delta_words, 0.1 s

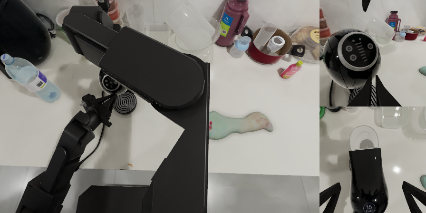R -167 468 408, 4 94 33, 100 -1 -7, 100. L -173 564 277, 53 17 83, 84 1 -54, 6. Camera 761, -2 92 39, 100 2 0

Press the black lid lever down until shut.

R left 10 up 24 near 12 tipaway 3 ccw 2 tipleft 1 L left 5 down 4 away 2 ccw 1 open 1
